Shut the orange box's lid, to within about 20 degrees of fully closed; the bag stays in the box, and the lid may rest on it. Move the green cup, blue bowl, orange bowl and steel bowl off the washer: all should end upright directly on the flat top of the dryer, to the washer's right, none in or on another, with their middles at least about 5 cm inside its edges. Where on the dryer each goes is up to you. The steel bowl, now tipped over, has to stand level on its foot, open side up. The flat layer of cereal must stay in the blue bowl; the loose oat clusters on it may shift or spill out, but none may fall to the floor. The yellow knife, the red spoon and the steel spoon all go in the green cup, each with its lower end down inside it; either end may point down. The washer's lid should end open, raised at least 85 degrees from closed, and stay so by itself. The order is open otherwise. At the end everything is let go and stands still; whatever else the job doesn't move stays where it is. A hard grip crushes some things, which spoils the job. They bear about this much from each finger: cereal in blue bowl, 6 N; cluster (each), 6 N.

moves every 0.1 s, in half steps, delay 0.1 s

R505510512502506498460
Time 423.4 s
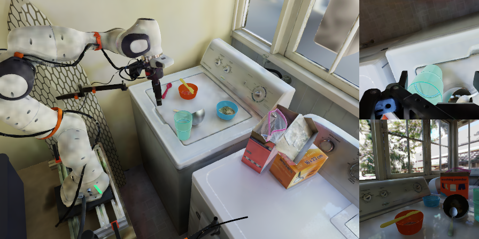C544 R481674453508597477481524595088e379598397

R508520523504512496460
R516536543505522491460
R522550558507528489460
R524558566509532489469
R529560570511536489479
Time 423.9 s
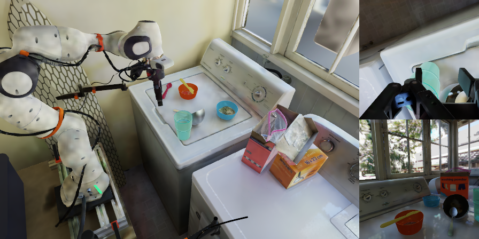C544 R483679458510597478491522597049e382597399

R531560567511538489489
R533560567511538489500
R533558567511538491500
R533556567511538491500
R535554569511538489500
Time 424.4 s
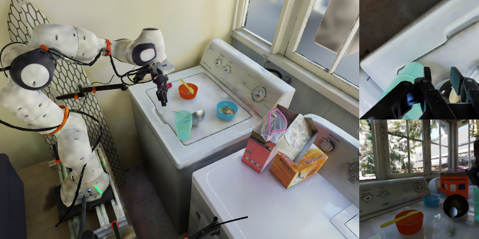C544 R487690470512598482514516598033e391596405

R539552571511538489500
R541552570511536487500
R545552570511536487500
R545552568509536489500
R545552568509536489500
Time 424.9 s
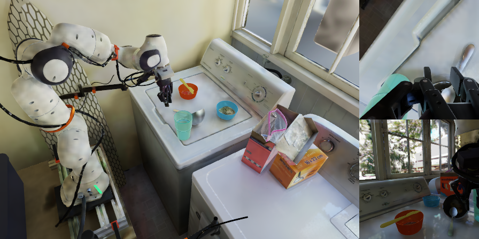C544 R491702484515598487539506592033e402596411

R537536553507526491500
R535532549507524493500
R534528543507522493500
R532524541507520491500
R528520536505516493500
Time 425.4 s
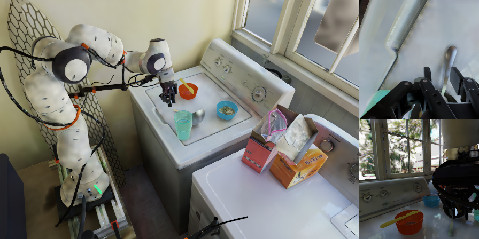C544 R494709491517598489552501585033e411597415

R525520528503512494500
R524520520502510496500
R524518516502508496500
R521516514502506496500
R521514514502504496500
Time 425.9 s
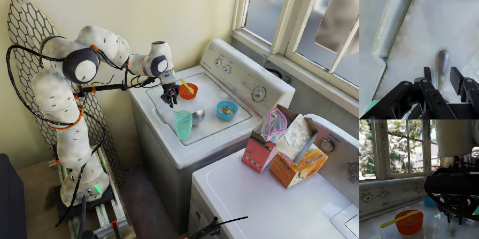C544 R496714495517598489558499582033e417598417

R519514514502504496500
R519510512502504496500
R517508510502504496500
R517506510
R515502509
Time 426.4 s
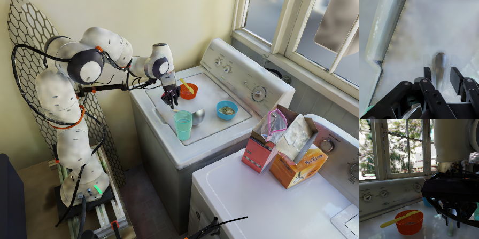C544 R497716496518598489560498580033e419599418

R515500509
R515498507
R515496507
R515496507
R513498507
R511498505
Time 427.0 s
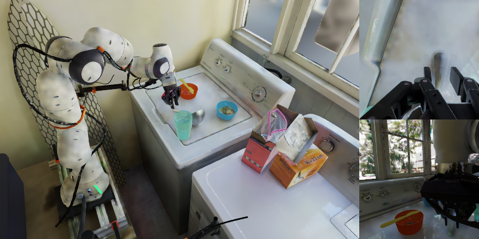C544 R498717496518598489560498580033e420600419

R506500503
R504500502
hold
hold
hold
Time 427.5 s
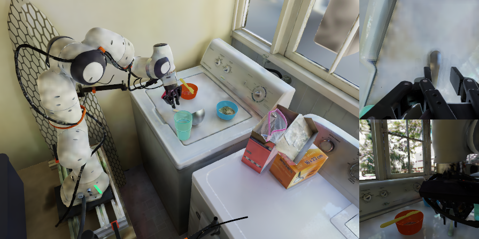C544 R499717497519598489560497580033e421600419

hold
R500506498
R502510498
R506524495500502500500
R507538493500504500500
R507544491
R507548491
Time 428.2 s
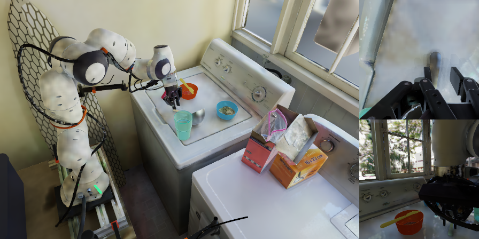C544 R500719497519598489561497579033e423600419

R505540491
R503532492
R501522492
R499516492
R500500500
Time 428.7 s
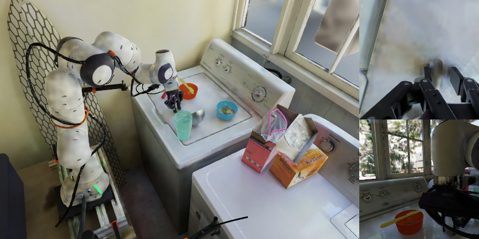C544 R501725497519598489561497579033e427602421

hold
hold
hold
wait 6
R498504500500500500467
R498506500500500500467
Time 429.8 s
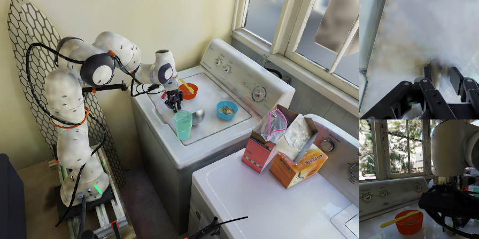C544 R501725497519598489561497579031e427602421

R498508500500500500470
R498510498500500500480
R498510498500500502483
R498510498500500502483
R484502506500500502483
R471494515
R448476527502500504490
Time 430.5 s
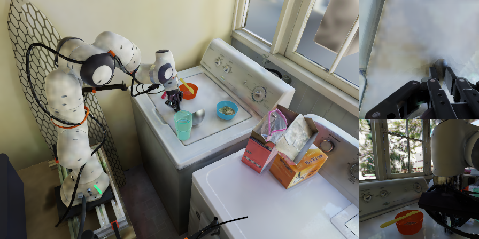C544 R501725497519598490562496579017e427602420

R429456535505500506490
R441422516516504519490
R459392492525504528490
R483372470531502533490
R496364456536502535490
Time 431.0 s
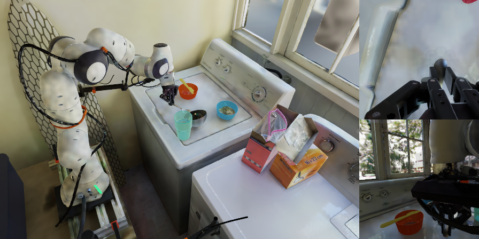C544 R493717504509600499563495577017e421600419

R498366456538500535490
R494368462538500537490
R491370469540500538490
R490372475542498538490
R492372477544498538490
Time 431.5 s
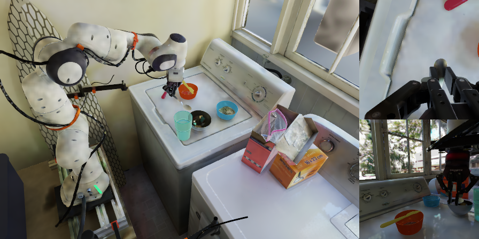C544 R494694496487597521568493573017e411597413

R494372476544498538490
R497374470546498540490
R499376466546498540490
R502382456546498540490
R507388449546498540490
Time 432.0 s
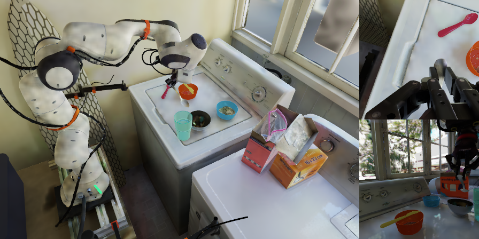C544 R494674489465583543571493570017e411596409

R513402443546498540490
R516414438544498538490
R520432434544498538490
R521442432542498536490
R516456456533498525490
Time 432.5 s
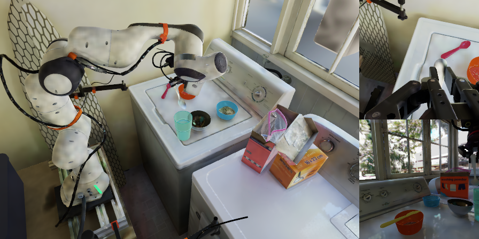C544 R496660473447558562574497567017e418597405

R516464458530496521490
R512466463530496519490
R512466461528496519490
R513470471523498514490
R514470475523498512490
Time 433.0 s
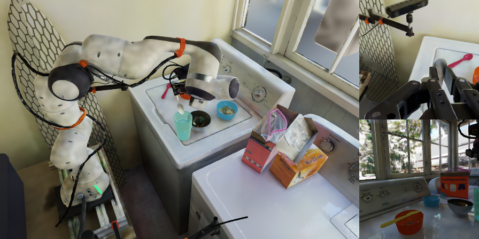C544 R498659464440544567574499567017e426599403

R510470479521498510490
R510470481521498508490
R510470481519500506490
R509470489517500504490
R507470489517500504490
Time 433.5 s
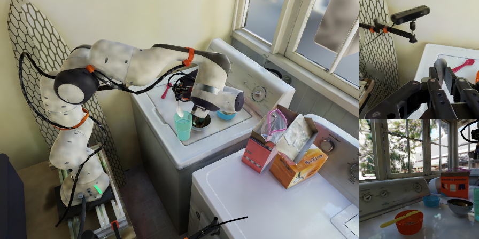C544 R499659459437536569574500567017e431601402

R507470489517500504490
R509470487517500504490
R509472487517500504490
R509472489516500502490
R507472493514500501490
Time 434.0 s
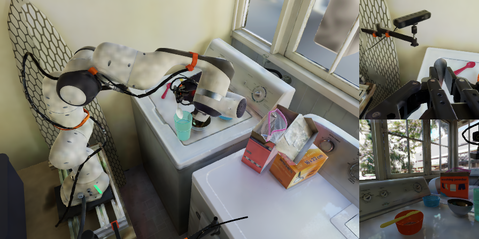C544 R500658457436531570574501567017e433602401

R506472499514500501490
R506470501512500499490
R504470502512500499490
R504470502512500499490
R504476500510500499490
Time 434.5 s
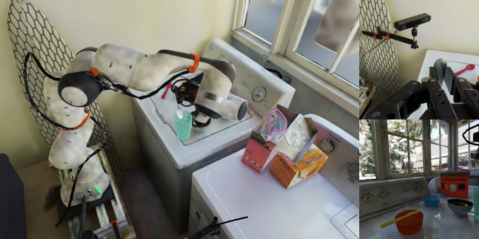C544 R500657456436529571574500567017e434603400

R504486500506500499490
R502494500
hold
hold
hold
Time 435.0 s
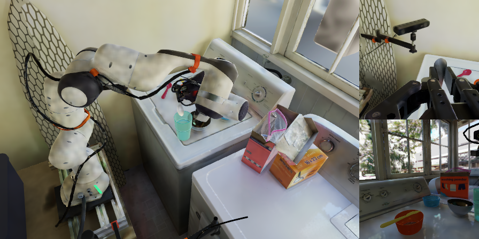C544 R501655456436526572574497567017e435603400

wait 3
R502516500
R504532498502500502490
R506560495504500504490
R509582493507500505490
R509598491507502505490
R511606491505502506490
R509604491504502504490
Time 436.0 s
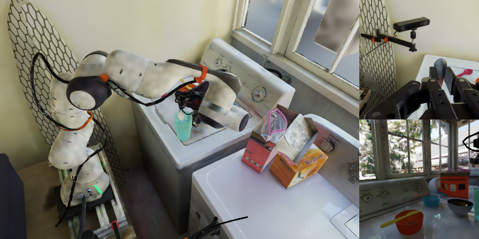C544 R502664456434520573574497567017e440606400

R507596491502502502490
R503578492500500500490
R501566490498500500490
R499558490
R499552490496500498490
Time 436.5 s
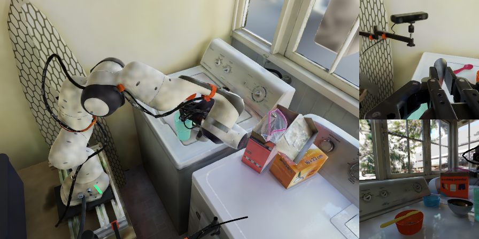C544 R504678455434513574575497566017e449611399

R497548490
R497544490
R495534492494498497490
R495532492494498497490
R495534492493498495490
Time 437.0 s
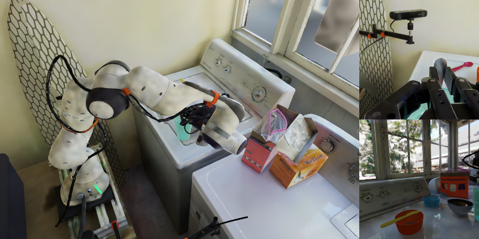C544 R505683455435511575575497566017e452613398

R497536492493498495490
R497538490494498497490
R497534490494498497490
R497528490494496497490
R497524492493496495490
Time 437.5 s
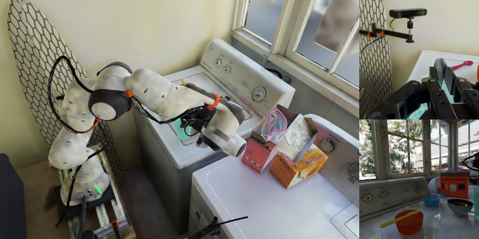C544 R505685455435510575575496566017e453614398

R495520492493496495490
R495518492491496495490
R495516492491496495490
R495514494493498495490
R496508498
